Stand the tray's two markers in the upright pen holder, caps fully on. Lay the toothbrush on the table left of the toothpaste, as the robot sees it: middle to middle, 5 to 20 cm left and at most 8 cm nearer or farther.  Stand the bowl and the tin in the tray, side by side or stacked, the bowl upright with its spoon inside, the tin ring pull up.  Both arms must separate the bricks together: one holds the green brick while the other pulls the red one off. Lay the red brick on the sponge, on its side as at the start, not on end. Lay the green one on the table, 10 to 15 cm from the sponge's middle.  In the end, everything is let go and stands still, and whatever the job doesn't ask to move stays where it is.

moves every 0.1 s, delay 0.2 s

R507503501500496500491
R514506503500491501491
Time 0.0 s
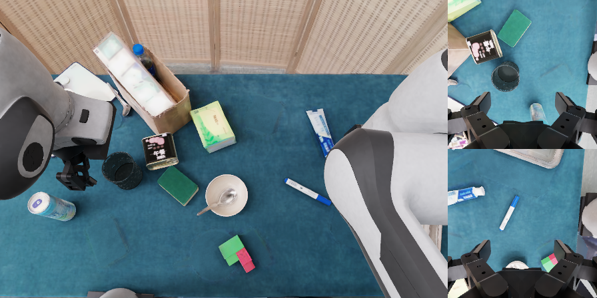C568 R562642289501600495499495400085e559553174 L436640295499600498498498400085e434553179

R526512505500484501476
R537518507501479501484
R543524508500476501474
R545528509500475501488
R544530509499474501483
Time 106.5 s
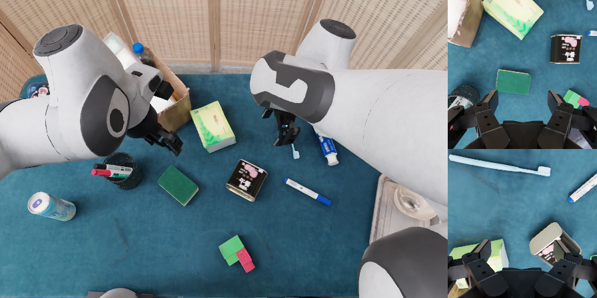C568 R532681332480597485527491404084e552553244 L466656310523597495587477456072e437545205

R494501489503525490500 L494499498499500503500
R494501490504525491500 L494499498499500503500
R494501490505524491500 L494499499500500503500
R494501491505523492500 L496498499
R494501492505521493500 L498498499
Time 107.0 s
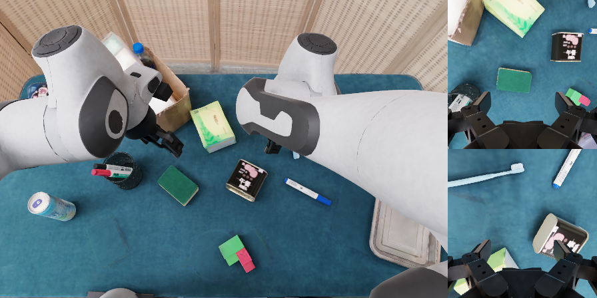C568 R529682328489599490494490401084e552551239 L465656309522597494586477455085e437545205

R495501494505518495500 L500498499
R496501495505517496500
R496501495505517496500
R496500496505514496500
R496500498504511497500
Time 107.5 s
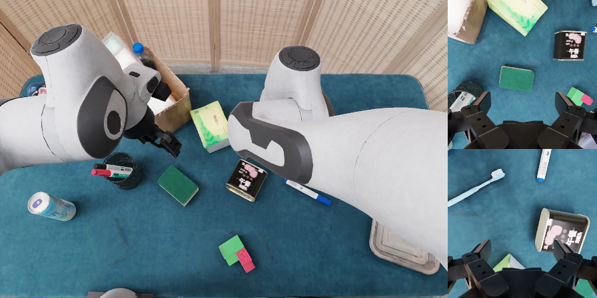C568 R528683324497600495468494405084e552549235 L464656309521598494587479456085e437545204

R496500499504508498500
R497500501504505499500
R498500502503503500500
R498500503503501500500
R498500503
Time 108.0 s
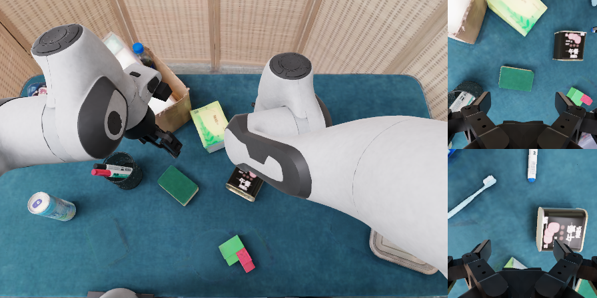C568 R527683322500600497456497410084e552549233 L465656309521598494587479456085e437545204

R498500504
R498500504
R498500502
hold
hold
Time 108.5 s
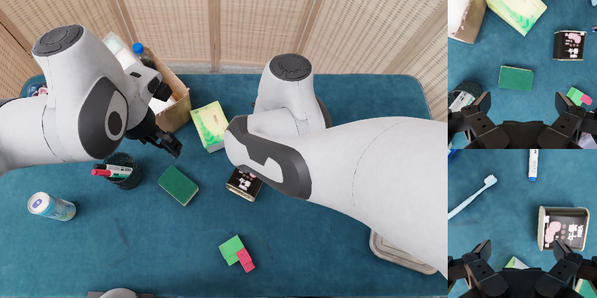C568 R527683323500600499456499410084e552549233 L465656309521598494587479456085e437545204

hold
hold
hold
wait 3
R500500501499495502484
R500500501498489504484
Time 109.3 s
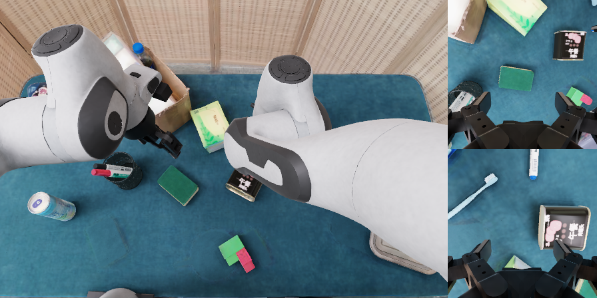C568 R526683323500600500456500410084e552549233 L464656309521598494587479456085e437545204

R500500501497482507462
R500500502495478510476
R501500502494476511460
R501500503494476511476
R499500505494475512468
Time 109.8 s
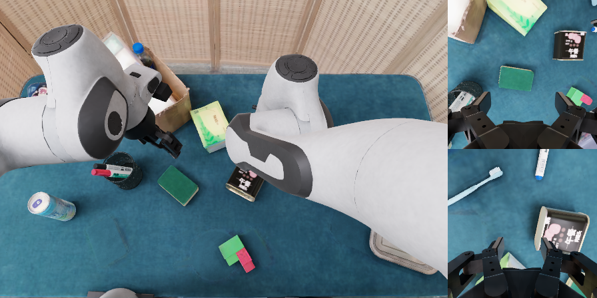C568 R527683322495600498472497404047e552549233 L464656309521598494587479456085e437545204

R497500507495475512482
R496501508495475513478
R495503509495475513491
R494504509495475514489
R493506510496475514500
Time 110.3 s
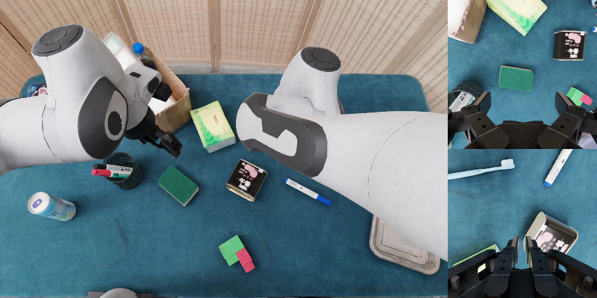C568 R528681321485599491504492400007e553549233 L464656309521598494587479456085e437545204

R492507511496475515500 L506504497500500499480
R492508511497475516500 L512508494500500498480
R491508512497476516500 L523515487500500495460
R491507512498478515500 L532520482500499493460
R491506512498483513499 L531519483499499492460
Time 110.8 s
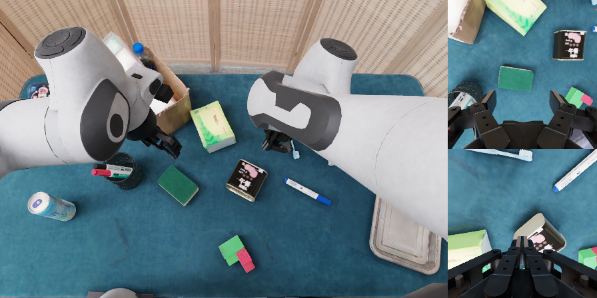C568 R529681321476596483536493407001e554550237 L466657308521598494587479455068e437545204

R490506512498484513499 L533520481499499492460
R490505511498485513499 L535521481499500491464
R490505511498484514499 L539523480499500490476
R490505511498488512499 L530518485499501492488
R490505511499488512499 L530520485499501492500
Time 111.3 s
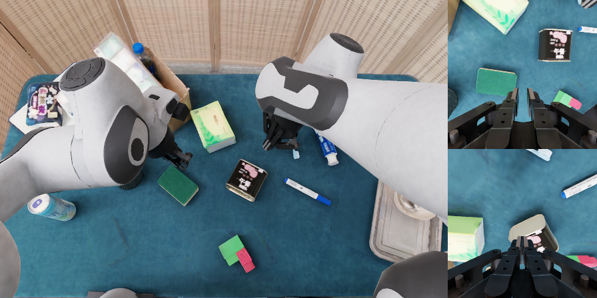C568 R529681322470593477556497417001e554551240 L477664301528596494586472456008e436545204

R490505511499487513499 L532521485498501491500
R489505511500486515499 L537524483498501490500
R490504511499489513499 L529521487498502493499
R491505512499489513499 L530522486497502493499
R490505511500488514499 L533523486496502492499
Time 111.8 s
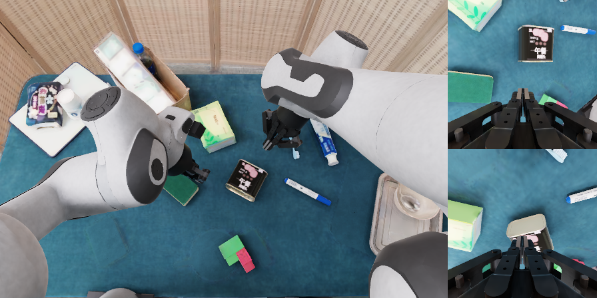C568 R530681322466590472569504428001e554553244 L489671294537592492582463456001e437545207

R489505511500486516499 L538525484496501491499
R489505511500490514499 L530521488497501493499
R489509510500490514499 L528526491497501494499
R488513509500489514499 L525528495497501494499
R487514508500489514499 L525529498498501494499
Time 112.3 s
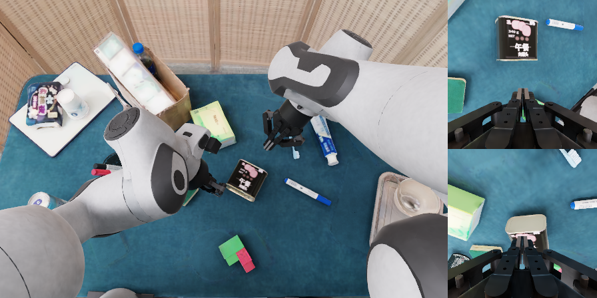C568 R530682322462587469577511437001e555554246 L498677288544589489579456457001e439545213

R487514508500490513499 L524527500498501495499
R486516508499493512499 L522524505498501496499
R486517507499495510499 L519521508499501497499
R486516507499496509499 L516517510499500497499
R487515507499497509499 L514515509
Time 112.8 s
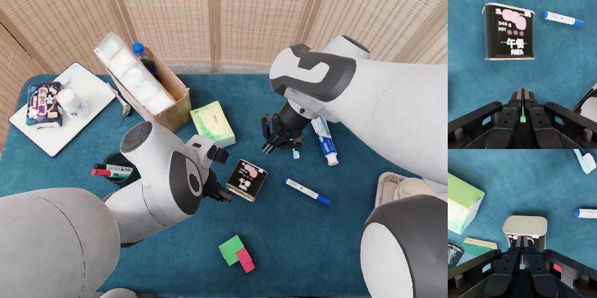C568 R529686321459585466582518446001e555556250 L503686285547587486577452458001e443546222

R487514509499498508499 L513513508500500497499
R488514509500499508499 L513512507500500497499
R489512511500499508499 L512509506
R489512511500500507499 L512509506
R489513511501500507499 L512509507
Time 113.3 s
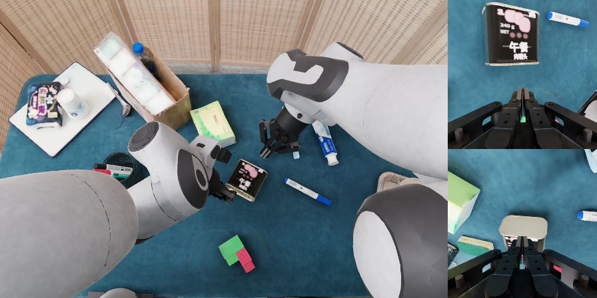C568 R528690319458583463584519449001e554557252 L505690287547587485577452458001e446547228

R489511512501500507499 L512508507
R489510512501500507499 L511506506
R490508512501500506499 L511505505
R490508512501500506499 L510504505
R490507512501500506499 L510503504501500497499
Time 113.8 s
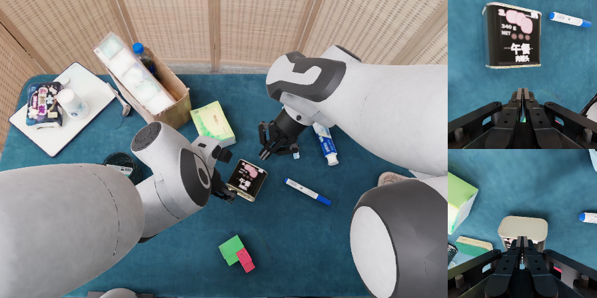C568 R528691318458583462584519449001e554558253 L505692287547587485577452458001e447548230

R492507511501500505499 L510503504501500497499
R495506509500500504499 L508503504
R498504506 L505503503
R499501502 L502502503
R499497499 L500501502
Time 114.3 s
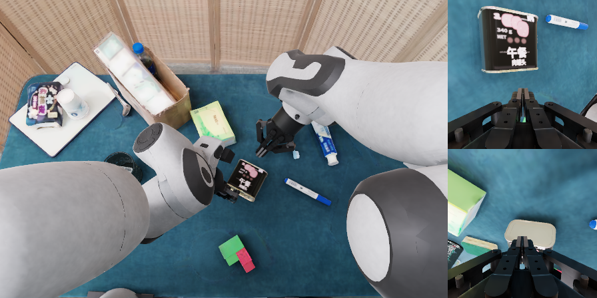C568 R526693321454581464583524449001e555560256 L507692288548586486576450457001e447548232

R499495497
R499495497 L499498500
R499495496 L499498500
R500495496 L499498499
R500495497 L499498499
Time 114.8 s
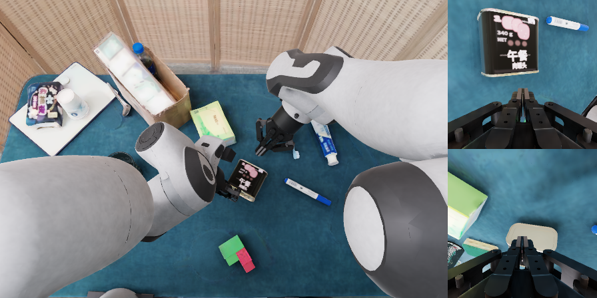C568 R525694322453580463582525449001e555561258 L508693289549586485576450458001e448549233

R500495498 L499498499
R501496498 L499498499
R501497498 L500498499
R501498498 L500498499
R501500498 L500498499
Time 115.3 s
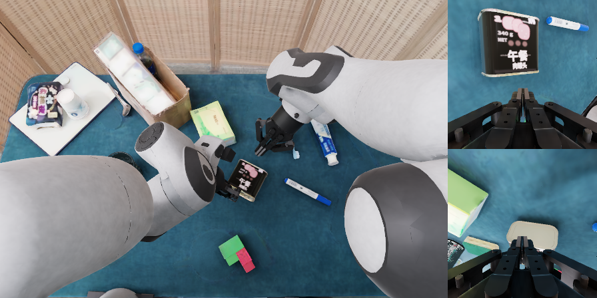C568 R525693322453580463583525449001e555561257 L508693289549586486576450458001e448549233

R502501497 L499498499
R502501497 L499498499
R501501497 L499498499
R501501498 L499498499
L499498499
L499498499
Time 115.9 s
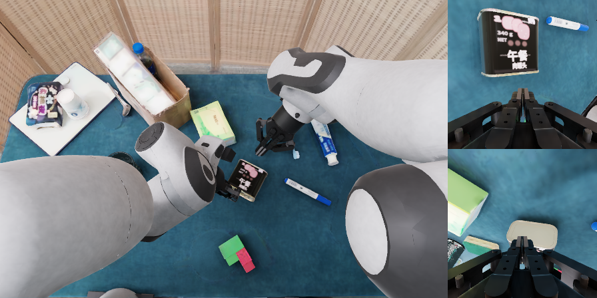C568 R525693322453580463582525449001e555561257 L508693289549586486576450458001e448549233

L499499499
L499499498
L499500498
L499500498
hold
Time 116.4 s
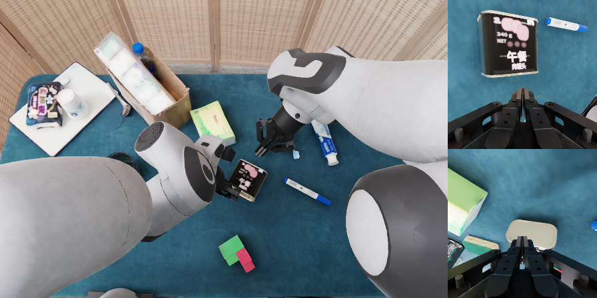C568 R525693321453580463582525449001e555560257 L508693289549586486575450457001e448549233

hold
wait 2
R500508499 L501507500
R500515498 L502514499
R500522498 L502523500
R500529499 L502532501
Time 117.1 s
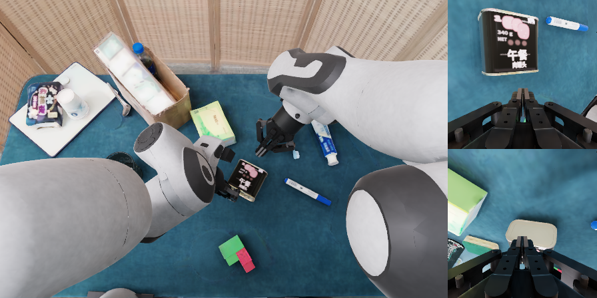C568 R525693321453580463582525449001e555561257 L508693289549586486576450458001e448549233

R497528500 L502534504
R495526500 L503532507
R492520499 L507525512
R491514497 L510518517
R490511496 L511513519
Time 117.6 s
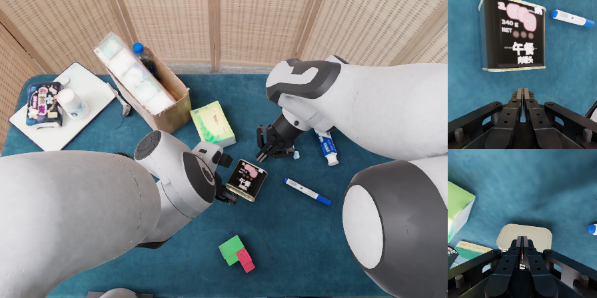C568 R526698319454580463582523448001e555561258 L507698287550586486575449458001e450550237

R490509495 L510511519
R489507493 L508511520
R489505491 L507511521
R489504489 L506512521
R488502487 L505513521499501503499
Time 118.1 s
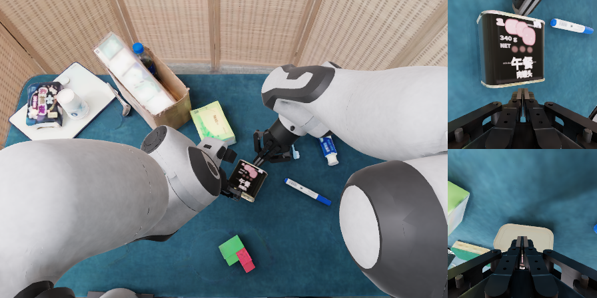C568 R524700316454580462582522447001e554562258 L510698291551585486575449458001e451551240

R488502487 L506510521
R488502487 L506508522
R489503487 L508503524
R489503488500498502499 L510497526
R489503488499498502499 L513490529
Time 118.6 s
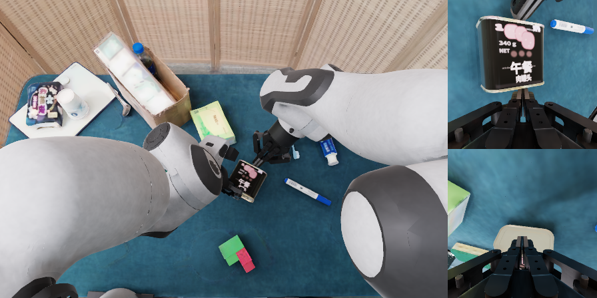C568 R524700316454582465582523447001e554561257 L510698291549586485575450457001e451552240

R489504488499498502499 L515484531
R488504487499498503499 L516484530
R488505487498498503499 L517481532
R488505486498497503499 L517480532
R488506486497497503499 L517479533
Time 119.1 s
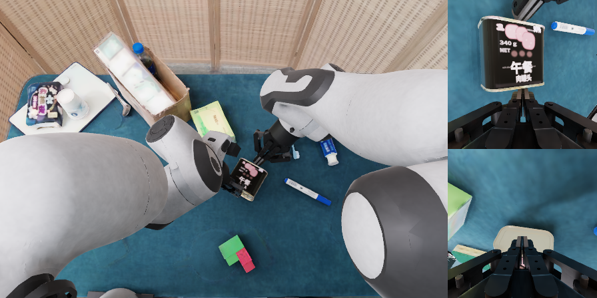C568 R525700317455583466582523447001e554561257 L510697293548586483575450458001e451552240

R488506486497497503499 L517479533503499499499
R487506484496497504499 L516481531503499499499
R487507485496496504499 L516483530503499499499
R487507487496496504499 L515484529
R487508489495496504499 L514485530
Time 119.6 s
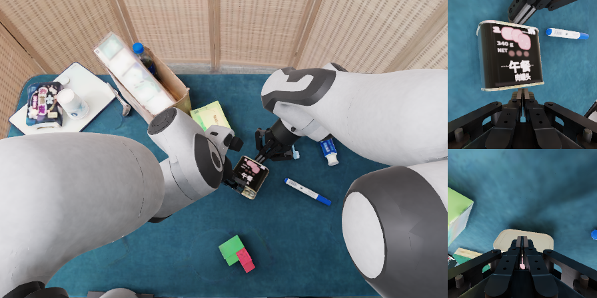C568 R526701319455584468581523446001e554561257 L512693295548586483575450457001e450551239

R487508489495496505499 L513487529
R486507488495495505499 L512489528
R486507488495495505499 L510491527
R485506487495495505499 L509493526
R485506486495495505499 L508494525
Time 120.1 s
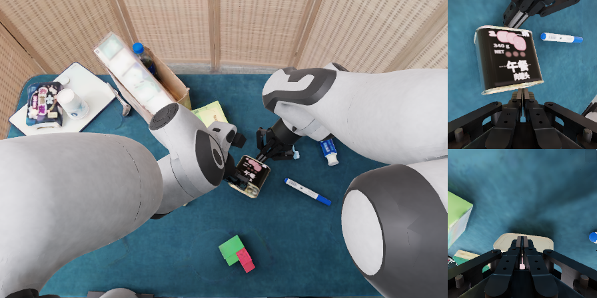C568 R527701319455584469581523446001e554561258 L514691296549586483575449457001e450550238

R485506486495495505499 L508494525
R485506486495495505499 L508494525
R485506486495495505499 L508495525
R485506486495495505499 L508495525
R487505490495495505499 L507495526
R488504493495495505499 L506496527
R490505496495495505499 L507495529
R492506499495495505499 L508494530
R494507502495495505499 L509494531
R496508504495495505499 L510494531
R498510506495495505499 L510495530
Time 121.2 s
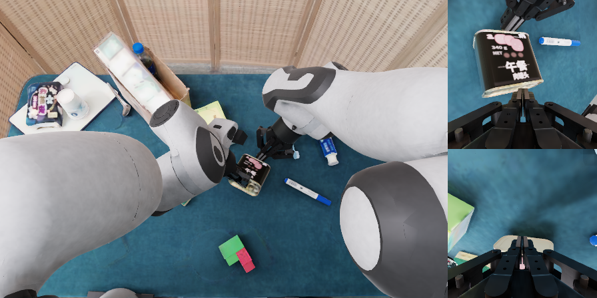C568 R527702321455584469581523446001e554562259 L515689298549585484574449457001e450550238

R499511508495495505499 L511497529
R501512511496495504499 L511499528
R504513514496495504499 L511501527
R507513520497495503499 L511504525
R510512524498495503499 L511508522498500502499
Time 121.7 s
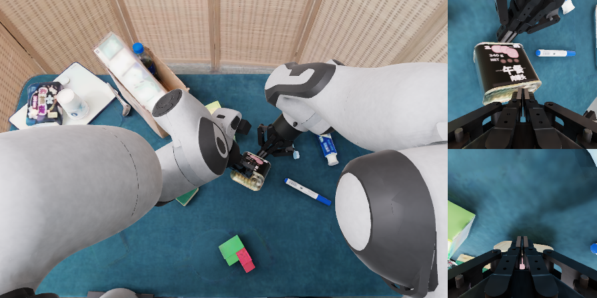C568 R528704323454582467581523446001e554565262 L517685304550585487574449456001e449551238

R514511529499495502499 L510511520497500502499
R517511531499495502499 L509513518497501503499
R517508531498495501499 L508512517497501503499
R516505530498495501499 L508511516497501503499
R514500527498496501499 L509509517497501503499
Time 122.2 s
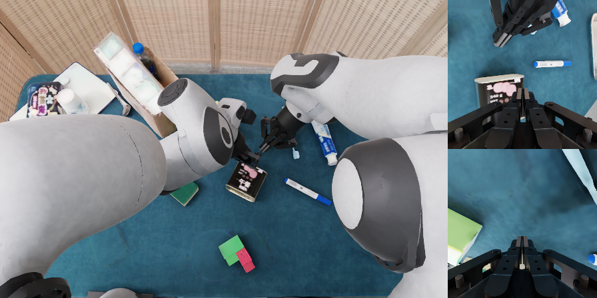C568 R530704330453581467580524446001e556568266 L520683309551585488574449457001e450551240

R512496524498496501499 L509508518497501503499
R511488520498497500499 L511507523497501503499
R510482518498497500499 L513506527498501503499
R509476515498497500499 L511499523498501503499
R508469511498497500499 L508491517498501503499
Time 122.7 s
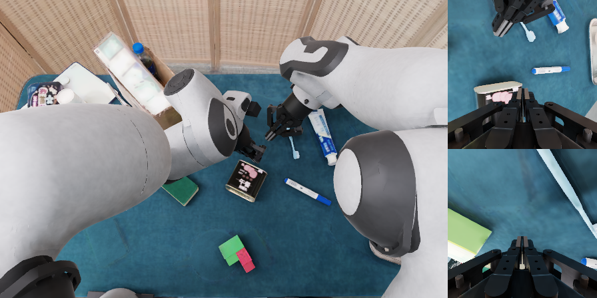C568 R534700338452581466581526447001e557570268 L523682314551585487574449457001e451552243

R508464508498498499499 L499484510498501503499
R508460505 L492478506499500504499
R507464501498502496519 L476478501500500506499
R505469498497505493519 L463479497501500508499
R504476495496507491518 L454483492502500509499
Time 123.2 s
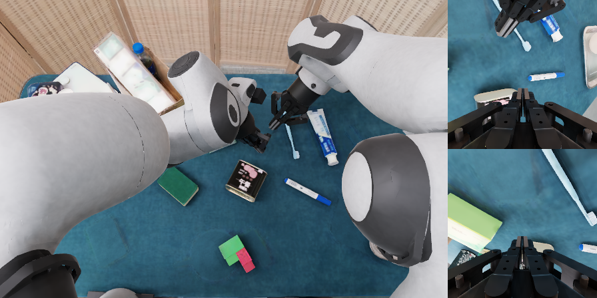C568 R535687342452581466580525446002e558567265 L524675319550585487575450457001e450552241

R502486490495509490529 L448487489502500510499
R500494487495510489523 L446489488502499510499
R499500485495511488522 L446489488502499510499
R500503489497507490509 L460492490501499508499
R500504490498507490520 L460492490501500508499
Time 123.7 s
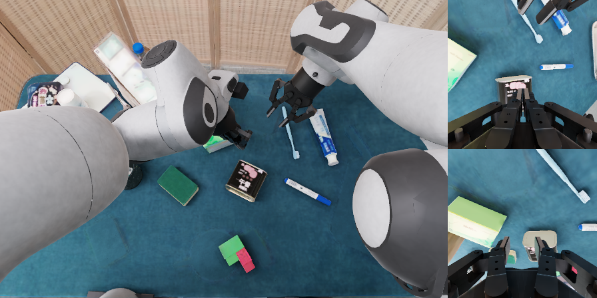C568 R535679341455583468575516435039e558562260 L510669317544589490578457455001e445548232

R501505491498509489520 L458491491501500509499
R501505491498511488520 L453490491501500510499
R502504492499508490509 L462492493500499508499
R501503492499508490514 L460491493500499508499
R501503492499509489513 L457490492500500509499
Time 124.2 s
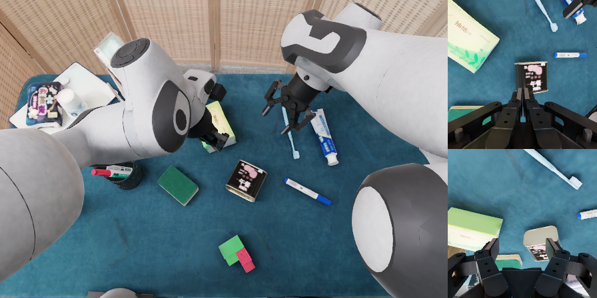C568 R534680338459586470566505425064e556560256 L496665314537592493581464454001e440546223

R501504491499511488513 L452489491500500510499
R501503493500508490500 L462491493500499508499
R500503492500509490507 L460490493500499508529
R500503491500511489507 L458489492500499508529
R501503491500512489506 L457490493500499509529
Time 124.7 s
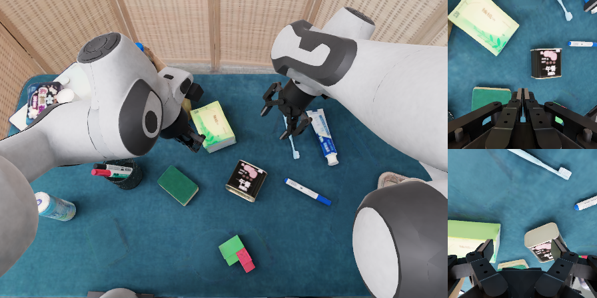C568 R533680335464590473555497417078e554557252 L482661312531595494583470454001e436545214

R499503489500515488500 L457489493500499509540
R498503488500518487500 L459490494500499508535
R498503486501520485500 L469493495500499507540
R497502485501521485500 L477495496500500506540
R496501485502521485500 L486498498499500505532
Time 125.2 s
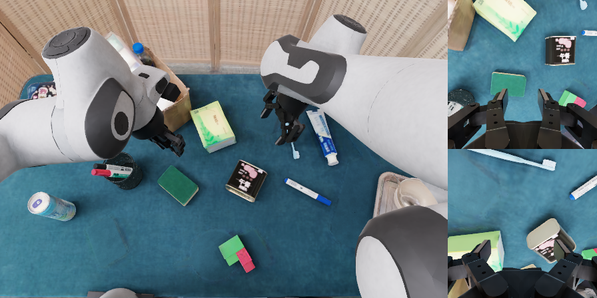C568 R531681332472594479533489406084e553554246 L468656309524597494585476454053e434545206

R497501485502521486500 L490500499499500504520
R497501486502522487500 L492501500499500504507
R498501486503522487500 L492502501499500504500
R498501487504522488500 L492502501499500504500
R497501487504523488500 L492502501499500504500
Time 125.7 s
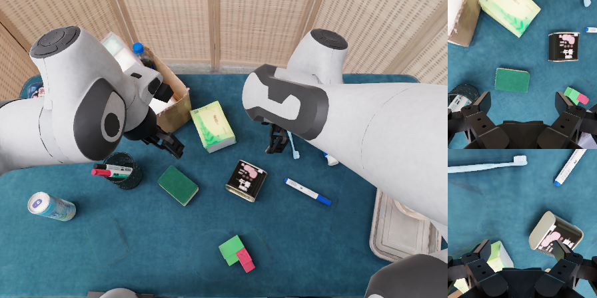C568 R528682327483598487500486401084e552551239 L466655308524597494585476454085e433545204

R497501488505522489500 L494501501499499503500
R497500489505519490500 L497500502
R498500492505515492500 L499500502
R498500493504514493500
R499500494504514493500 L502500502
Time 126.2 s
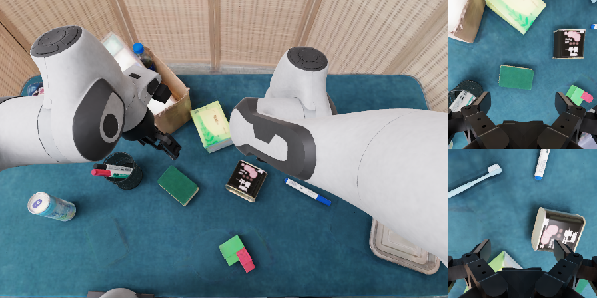C568 R527683322492599493472491404084e552549234 L464656308520598494586479454085e433545204

R499500495504513494500 L502500502
R498500496504509495500 L502500502
R498499498504506496500 L502500502
R499499500503503497500
R500498501503501498500
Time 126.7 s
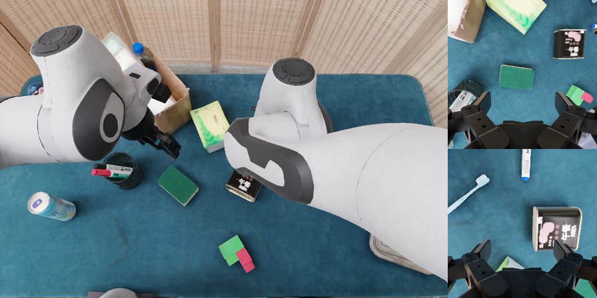C568 R526683319498600497454497411084e552548231 L464656308520598494586479454085e433545204

R500498502502499498500
R501499502502499498500
R501499503502499498500
R500499502
hold
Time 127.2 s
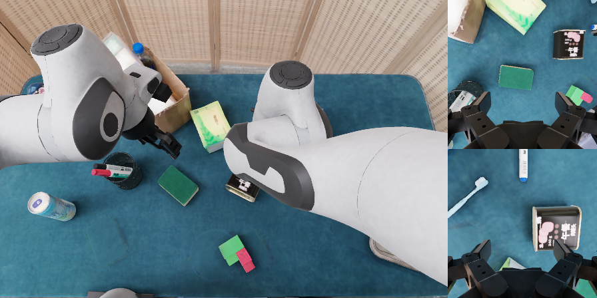C568 R526683319499600499453498412084e553548231 L464656308520598494586479454085e433545204

hold
hold
hold
hold
hold
